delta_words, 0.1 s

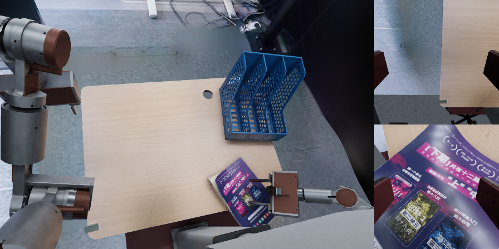R 434 862 126, -76 64 13, 17 0 99, 76. L -236 658 299, 0 100 2, 98 0 22, 84. Camera 923, 19 90 40, 98 -20 0

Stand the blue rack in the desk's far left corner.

R right 1 up 7 away 10 cw 3 close 1 L left 3 up 3 near 1 cw 4
